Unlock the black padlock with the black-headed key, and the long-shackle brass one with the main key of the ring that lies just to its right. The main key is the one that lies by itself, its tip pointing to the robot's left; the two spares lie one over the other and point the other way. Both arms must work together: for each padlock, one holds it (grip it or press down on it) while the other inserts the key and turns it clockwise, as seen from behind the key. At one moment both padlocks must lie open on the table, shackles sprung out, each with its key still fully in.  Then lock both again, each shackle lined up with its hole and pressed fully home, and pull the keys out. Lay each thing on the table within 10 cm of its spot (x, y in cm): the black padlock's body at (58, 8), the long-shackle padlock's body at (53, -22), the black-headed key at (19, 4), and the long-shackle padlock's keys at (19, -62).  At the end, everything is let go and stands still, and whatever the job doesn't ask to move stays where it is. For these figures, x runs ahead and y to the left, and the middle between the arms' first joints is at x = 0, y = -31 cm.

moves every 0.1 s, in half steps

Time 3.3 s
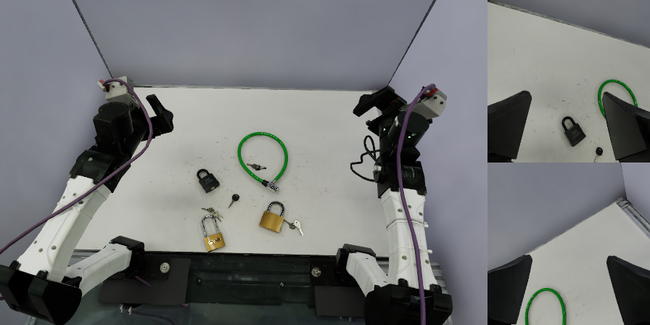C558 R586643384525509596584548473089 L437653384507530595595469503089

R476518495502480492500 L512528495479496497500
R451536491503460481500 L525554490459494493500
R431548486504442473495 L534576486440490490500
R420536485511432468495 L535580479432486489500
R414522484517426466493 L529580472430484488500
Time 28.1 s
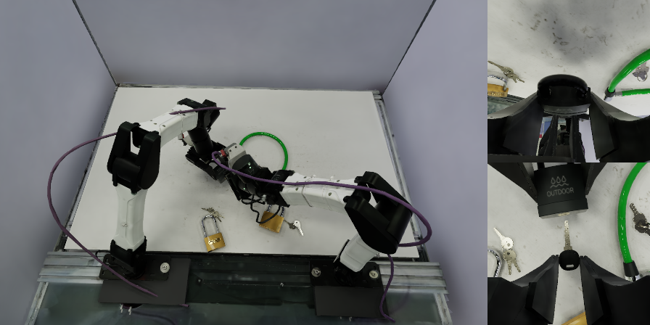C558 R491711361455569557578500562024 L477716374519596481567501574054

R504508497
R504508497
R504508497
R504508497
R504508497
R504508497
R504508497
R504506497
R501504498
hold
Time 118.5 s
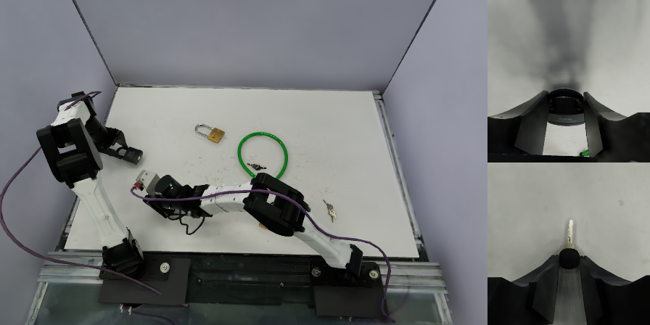C558 R423727351423555532538500592024 L385723402503599510532489594042

R495500482 L526498591511484492490
R495500482500496500519 L526496591511486492490
R495500482500496500519 L528496592512486493490
R496500485500496500515 L529496590512486493490
R517484479 L528498592512486493490
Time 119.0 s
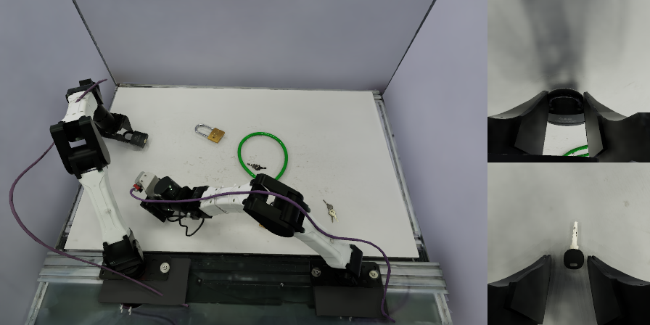C558 R422727349423555531537500593042 L387723420504598519526481595042

R537466478 L525502593511486492490
R546452478 L524502583511486492490
R554430477 L522514560506490492490
R551412478 L522524537502492492490
R552408477 L517526529499494493490
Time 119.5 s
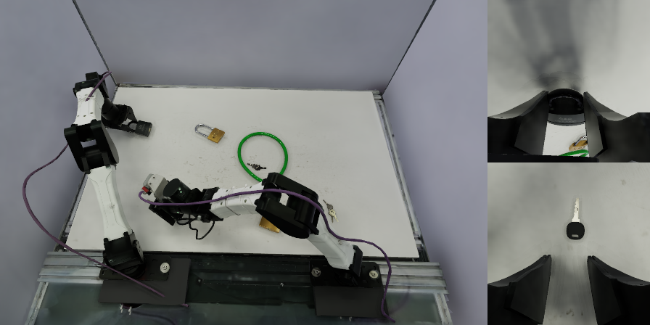C558 R432721345423556531537500593042 L388726433504597524521476595042

R554404477 L516522521500496496490
R554408476 L517516515
R562418475 L514518507
R547444481 L514518507
R530468488 L514518507
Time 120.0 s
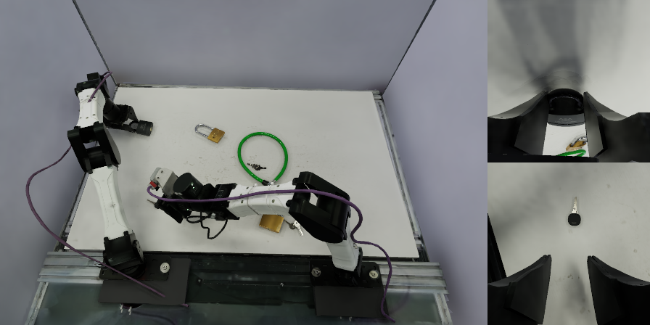C558 R440705341421553531537500593042 L388728434506597524520476595042

R516490495 L513516506500498500514
R513504495496502494500 L513516506500498500507
R513504495498502495500 L510510507500498500529
R510500498 L510510503500500500520
R507496499 L511482496497500501516
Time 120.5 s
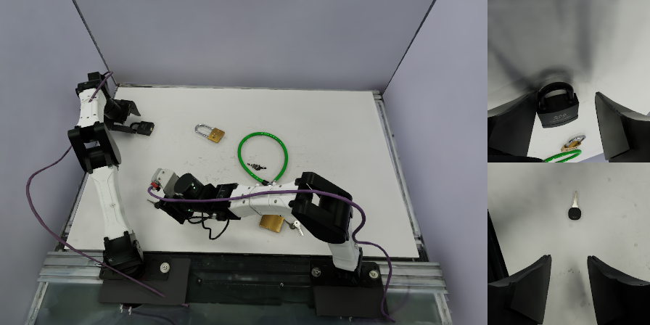C558 R442707340423556531537500593042 L389727437507596528518471594071

R502488501 L507462481493500501500
R499486502 L511438463493500501500
R497488501 L510422453
R497492501 L509428451
L506402452504500506500
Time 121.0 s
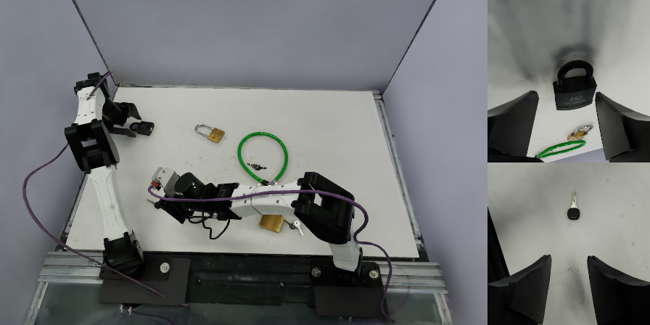C558 R442705340423555531537500593042 L392723429509597520518478596072

L503394457510500507500
L505406449508500506500
L498426472510500507500
L497442479510502507500
L497454479508502506500
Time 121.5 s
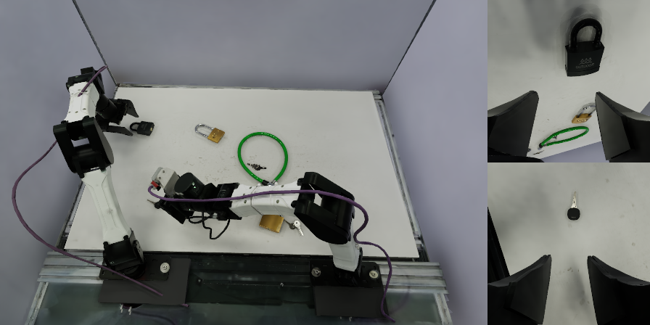C558 R442705340423555531537500593042 L394713422509597521518477596072

L499458470506502505500
L497450474508502506500
L493446483510502507500
L491448487512502508500
L492456485510502507500
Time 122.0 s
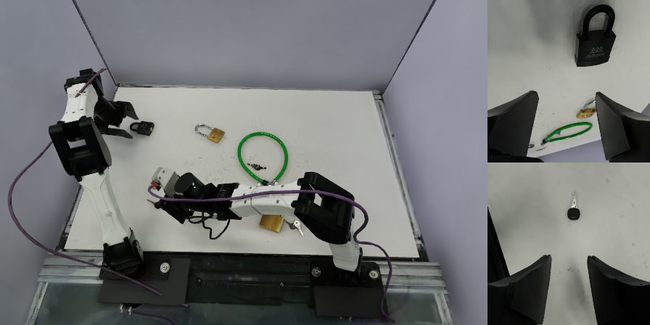C558 R442705340423555531537500593042 L396710417509597521518478596072

L491460482508502506500
L490458484508502506500
L489458490508502506500
L488462492508502506500
L487466494508500506500
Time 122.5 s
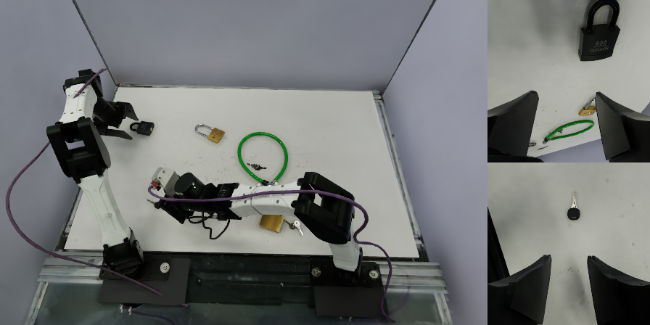C558 R442705340423555531537500593042 L396708415509597521519478596072

L487468494506500505500
L487468494506500505500
L487466496508500506500
L488470496506500505500
L490478497504500504500
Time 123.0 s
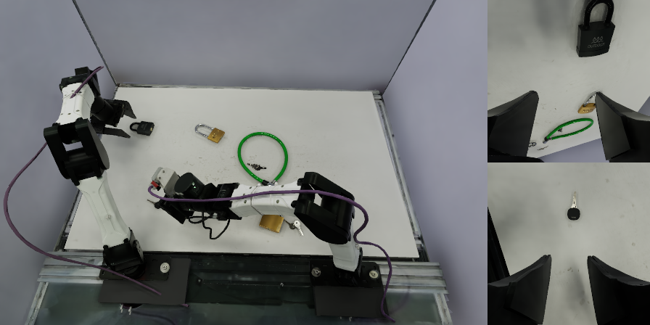C558 R442705340423555531537500593042 L395704414508597524519475595072

L494496499
L498508499
L500510500
L500508500
L500508500
L500508500
L502508501
L502508501
L502508501
L500508500
L502508501
L500508500
L500508500
L502506501
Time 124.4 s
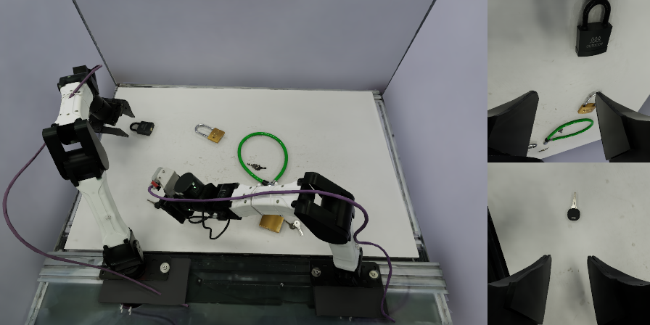C558 R442705340423555531537500593042 L395704414507597525519475595072

L500506500
hold
hold
hold
hold
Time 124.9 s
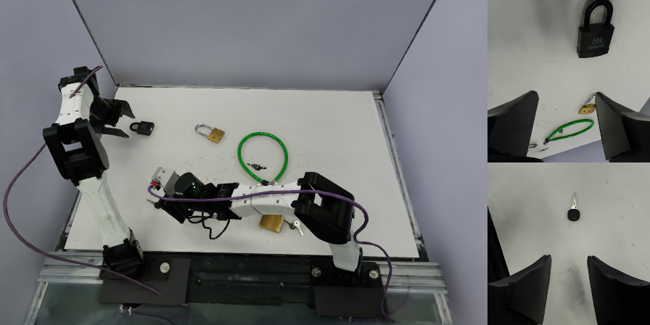C558 R442705340423555531537500593042 L395704414507597524519475595072

hold
hold
hold
hold
hold
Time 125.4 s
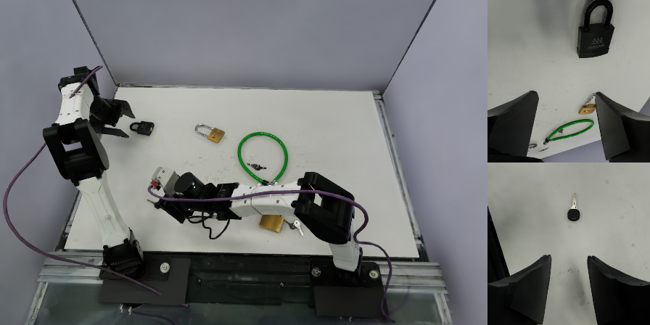C558 R442705340423555531537500593042 L395704414507597524519475595072

hold
hold
hold
hold
hold
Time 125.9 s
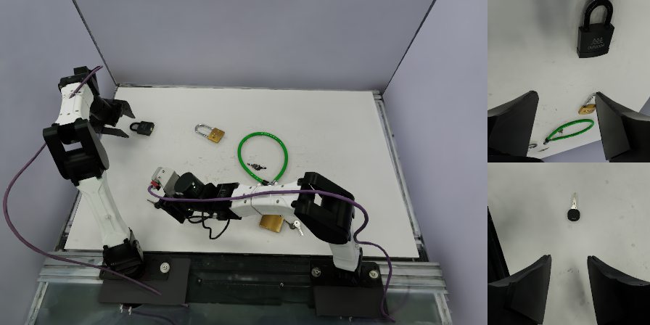C558 R442705340423555531537500593042 L395704414507597524519475595072

done
